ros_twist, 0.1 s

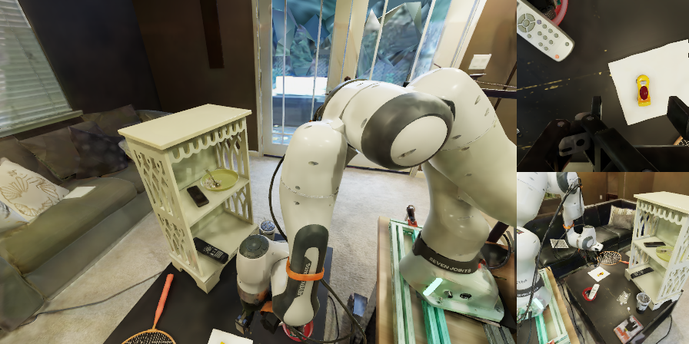R 447 270 224, 6 2 -100, 12 99 3, 62. Camera 255 544 967, 40 -76 -52, -89 -44 -4

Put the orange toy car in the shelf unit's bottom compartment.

twist: {linear: {x: 0.054, y: 0.061, z: -0.121}, angular: {x: -0.10, y: -0.39, z: 0.11}}
gripper: {position: 0.061}
